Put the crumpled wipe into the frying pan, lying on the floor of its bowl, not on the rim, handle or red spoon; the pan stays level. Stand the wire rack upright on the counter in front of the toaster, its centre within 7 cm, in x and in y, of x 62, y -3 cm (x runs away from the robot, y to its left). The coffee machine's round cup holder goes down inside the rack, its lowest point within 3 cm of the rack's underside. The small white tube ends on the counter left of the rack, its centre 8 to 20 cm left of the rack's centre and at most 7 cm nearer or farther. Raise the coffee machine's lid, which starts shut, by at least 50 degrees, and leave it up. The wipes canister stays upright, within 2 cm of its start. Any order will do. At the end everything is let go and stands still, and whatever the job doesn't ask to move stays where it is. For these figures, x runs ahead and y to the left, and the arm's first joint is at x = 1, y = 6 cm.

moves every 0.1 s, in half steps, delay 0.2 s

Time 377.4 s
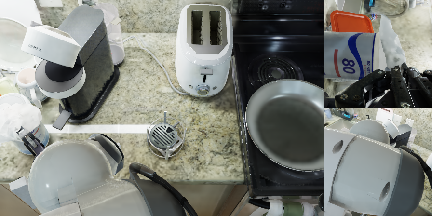C560 R406707356429510570492400506007e482596261

R518420457
R510428469
R504440480
R499452490501500507493
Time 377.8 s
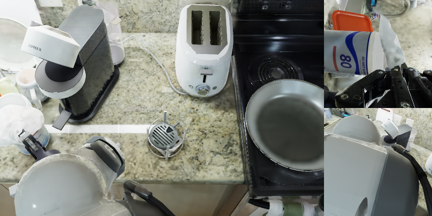C560 R409702351430513570489401508006e481591254

R496460496501500507493
R493462498501498507493
R493466501501498507493
R496474501
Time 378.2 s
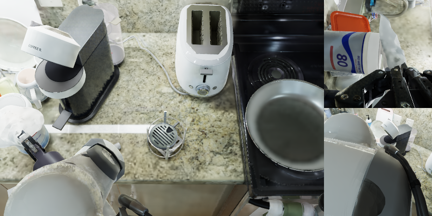C560 R409699350430513571490401508006e480589249

R499486499
R500496497
hold
hold
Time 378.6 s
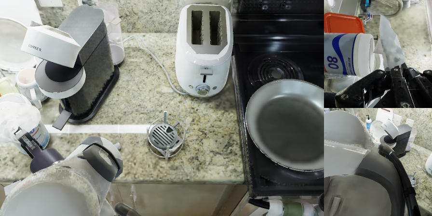C560 R409696350430511571493401508006e480588247

hold
hold
hold
hold
hold
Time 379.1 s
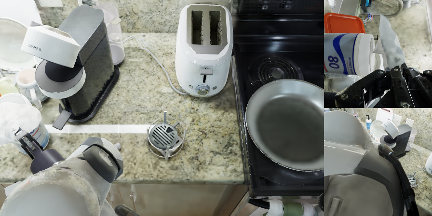C560 R409696350430511570492401508006e480588247

hold
hold
hold
hold
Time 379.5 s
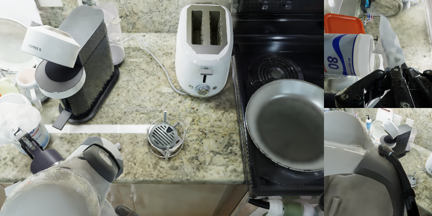C560 R409696350429511570493401508006e480588247

hold
hold
hold
hold
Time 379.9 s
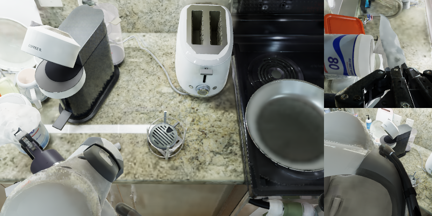C560 R409696350429511570493401508006e480588247

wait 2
R525498501496506496493
R552496499493510493493
R582496496489514488493
R602494492485518486493
R610488485485518486493
R585486481488514489493
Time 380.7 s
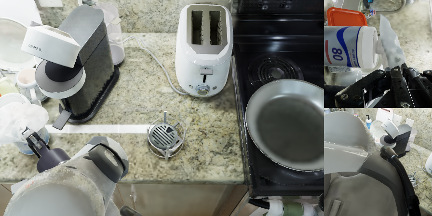C560 R417697351434515573490401512006e481587245

R585486481488514489493
R589490482485514489493
R600492486484516488493
R583490488486514491493
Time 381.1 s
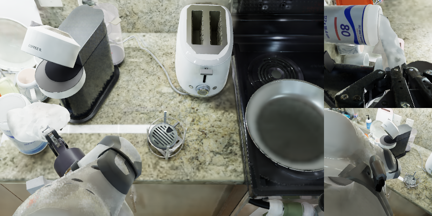C560 R429697351440523576487403518006e481585238

R584490489488514492493
R587492492486514491493
R598494493484516491493
R581494495488514492493
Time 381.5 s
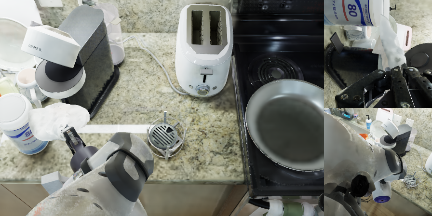C560 R442696352446530579484404525006e482584233

R582492499488514492493
R584494500486514494493
R595496507485516492493
R579494507486514494493
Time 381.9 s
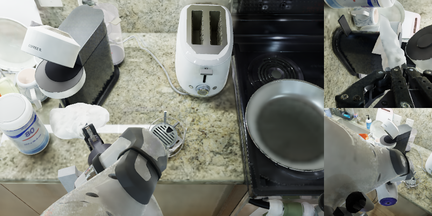C560 R454697352452536580483407532006e483583230

R580492512486514494493
R581494513486514494493
R591494518485516492493
R576494516488514495493
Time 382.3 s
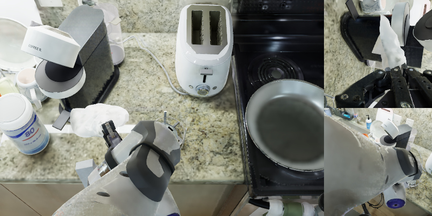C560 R466697354457542580482409539006e484583229

R577496517488514495493
R583498517486514494493
R594502521483516493493
R577502520486514494493
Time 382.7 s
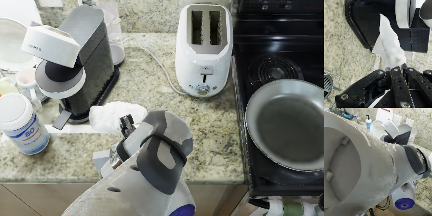C560 R478696356463548580482412544006e485583229

R578506521486516496493
R581510522485516495493
R592510522485518495493
R577508520488516495493
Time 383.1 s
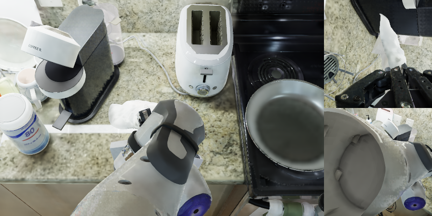C560 R489697359469553579483415550006e486583231

R580508520488518495493
R584510519488520495493
R595510520486522496493
R577508517489518497493
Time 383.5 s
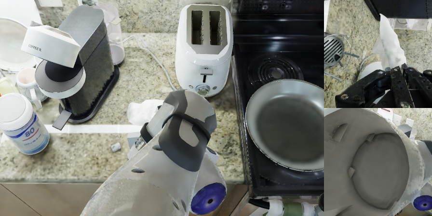C560 R501697361476558578485418556006e489584234

R583510517490520498493
R585512518490524498493
R595512517489526497493
R577510514492522497493
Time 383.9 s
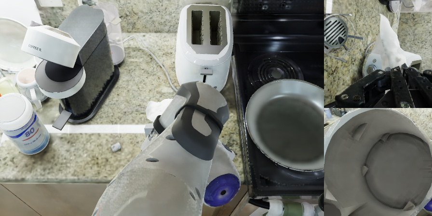C560 R513698363484561577490421560006e491585237

R580512514492522497493
R586514515492526497493
R597514513490530498493
R579512513493524498493
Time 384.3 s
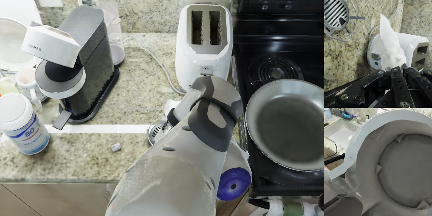C560 R525700364492564577495423564006e493586241

R581514513494526500493
R586516512494530500493
R597516510494534500493
R579514510496530498493
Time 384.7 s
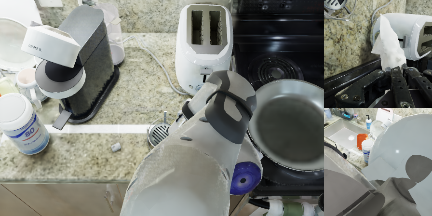C560 R537701365501566575502425566006e496588245

R580514509497530500493
R585516508499532499493
R595518507497536497493
R578516506496528496493
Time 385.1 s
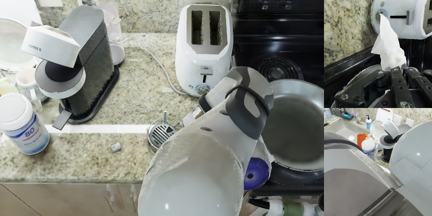C560 R549703366511567574513425565006e499590250

R577518509496528496493
R577520509495530497493
R587520508495534497493
R568516507495528497493
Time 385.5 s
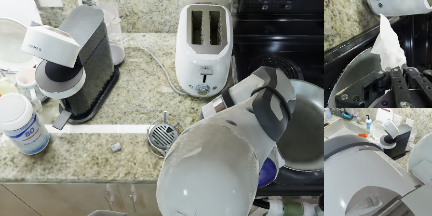C560 R562705366522566572522425562006e502593255

R572518508495528494493
R576518507493530495493
R586520506493534495493
R566516508495526497493
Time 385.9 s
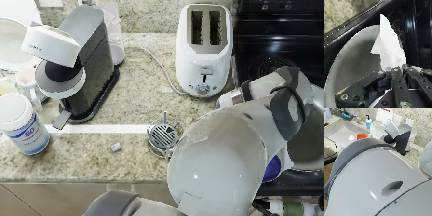C560 R574707366532566568531425558006e504597261

R567524509495524497493
R569530511495522497493
R576532510496522498493
R556526509496518501493
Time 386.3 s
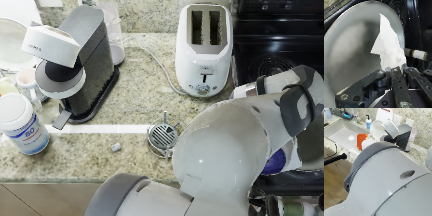C560 R586710366540566563537425555006e506602267

R548530511496514501493
R542528511496510501493e518538532
R538528512496508501493
R532526512497506503493
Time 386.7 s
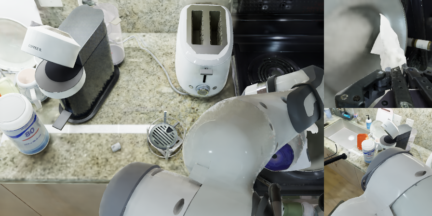C560 R595714367544566560539425553006e509608272

R525524513
R519518510
R512516508
R507514507
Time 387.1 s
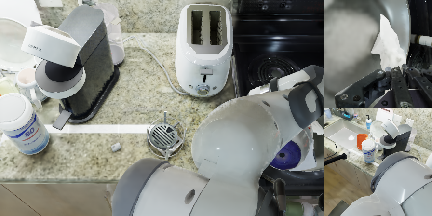C560 R600718368545567559540426553006e511611274

R501516510
R499518511
R499518511
R500512508
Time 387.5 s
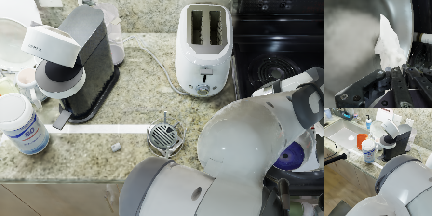C560 R602720368545567559541426553006e513613275

R498506507
R497502508
R495502507
R495502507
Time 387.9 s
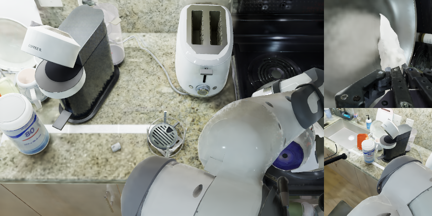C560 R602721368545567559541426554006e513614276

R495502507
R495502507
R494500505
R494500503
R494500500
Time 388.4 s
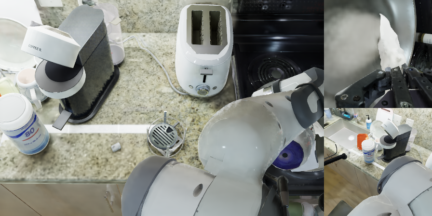C560 R602721369545567559541426553006e513615276

hold
hold
hold
hold
hold
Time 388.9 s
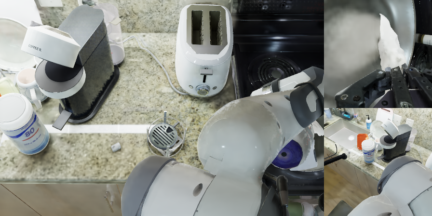C560 R602721369545567559541426553006e513615276

hold
hold
hold
R501500499499500499525
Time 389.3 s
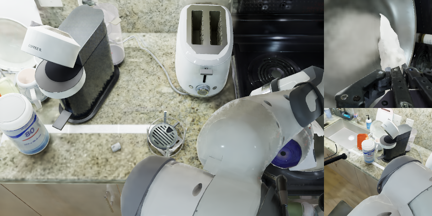C560 R601721369545568558542426553006e513615277

R501500499499500499525
R501500499499500499524
R503500500500498497515
R503498500501498499505
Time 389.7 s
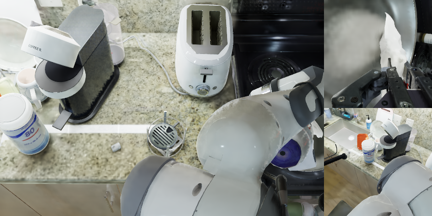C560 R601722369545568558542427553026e513615277

hold
hold
hold
hold
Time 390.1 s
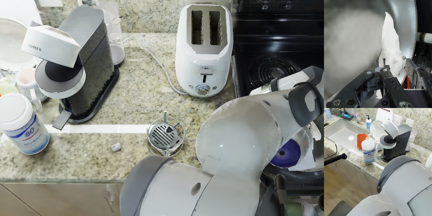C560 R601721368546568558542427553031e513615277

hold
hold
hold
R492518491
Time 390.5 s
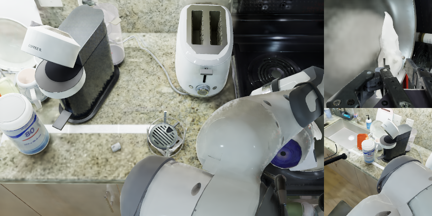C560 R602721369545567558541426553031e513615277

R485534484
R480552475
R476562470
R475560472
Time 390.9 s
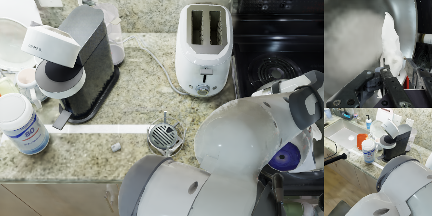C560 R601724367545567559541426552031e511616278

R478556472e458516525
R472520469e453494510
R467488463
R440448478498498504521
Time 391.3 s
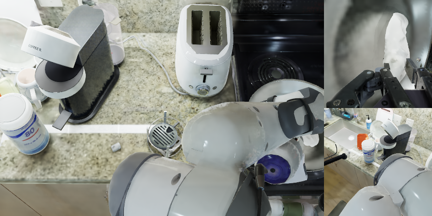C560 R598733363545567559540426554031e507616280

R418416493498496507521
R402394507497492508519
R392382514495490510509
R400398511495490510500
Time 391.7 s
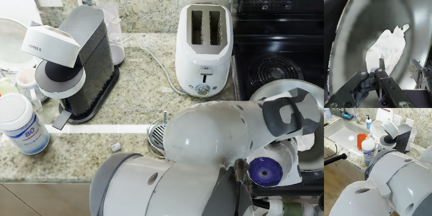C560 R591726363544567559538426556052e501612278

R416416508495492510500
R448446496495496507500
R477472489497500505500
R494488484
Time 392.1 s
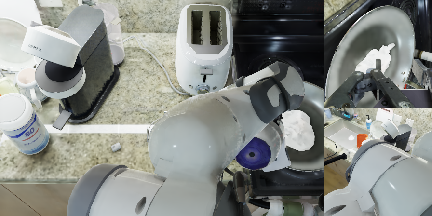C560 R577713367539570560536428559052e499604271

R497496484498504504500
R496496487
R495494491
R495492491
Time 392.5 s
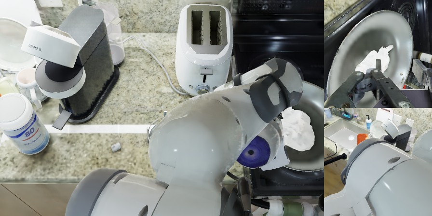C560 R577713366539570560537429559052e499602269

R496490493
R496492496
R499496499
hold
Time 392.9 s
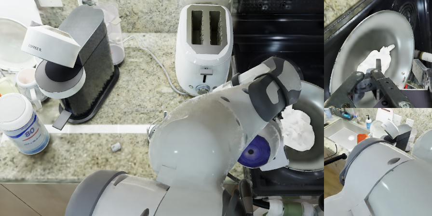C560 R576712365539571559538429559052e499602268

hold
R500504500
hold
hold
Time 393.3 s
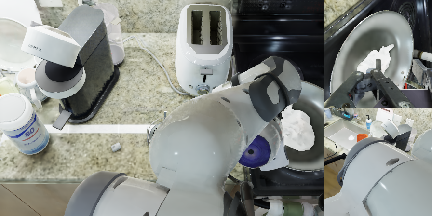C560 R576711365538571559539429559052e500601268

hold
hold
hold
hold
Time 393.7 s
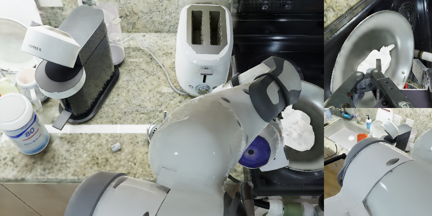C560 R576711365538571559539429559052e500601268

hold
hold
hold
hold
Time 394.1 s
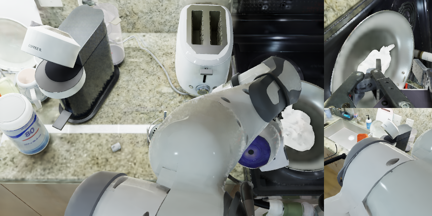C560 R576711365538571559539429559052e500601268

hold
hold
hold
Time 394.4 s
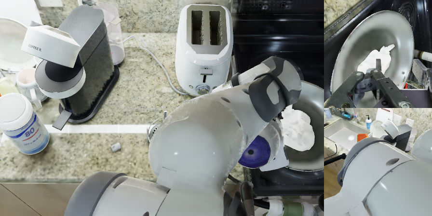C560 R576711365538571559539429559052e499601268

hold
R504502502
R504500502
done
